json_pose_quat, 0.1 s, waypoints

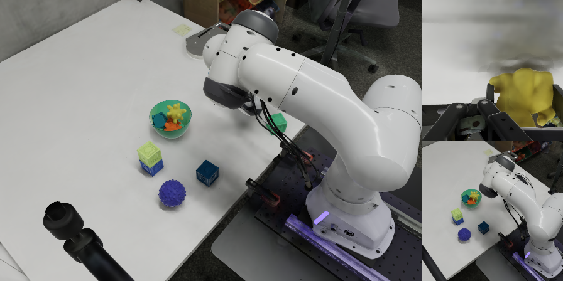R 525 -428 30, 17 -69 -70, 98 15 9, 61. Camera 2 508 955, 39 -47 -79, -77 -64 0
{"arm": {"position": [0.525, -0.428, 0.030], "rotation": [0.317, 0.612, 0.690, -0.219], "gripper": 0.061}}

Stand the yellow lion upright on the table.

{"arm": {"position": [0.526, -0.426, 0.026], "rotation": [0.316, 0.618, 0.688, -0.210], "gripper": 0.023}}
